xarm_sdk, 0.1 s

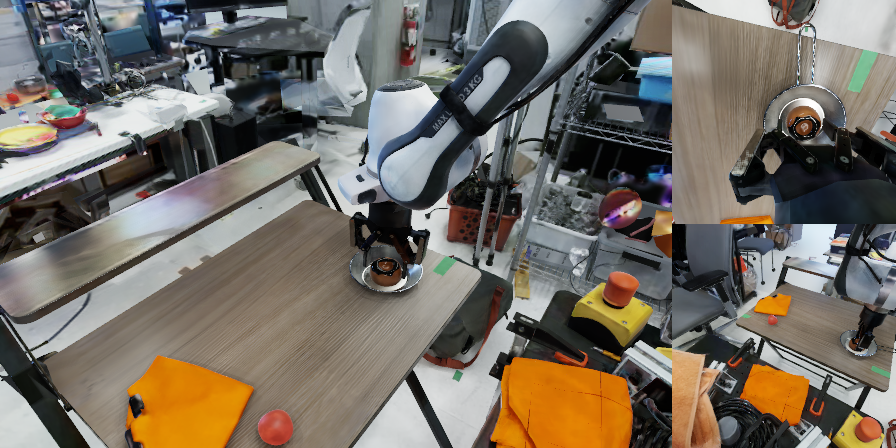R 617 -152 20, 0 0 -100, -97 -24 0, 72. Camera 271 405 562, 53 -63 -56, -77 -64 0
arm.set_servo_cartesian([616.8, -152.2, 20.3, 179.8, 0.1, -76.1])
arm.set_gripper_position(696)

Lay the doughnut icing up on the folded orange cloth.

arm.set_servo_cartesian([614.8, -151.6, 22.4, 179.7, 0.1, -76.2])
arm.set_gripper_position(651)
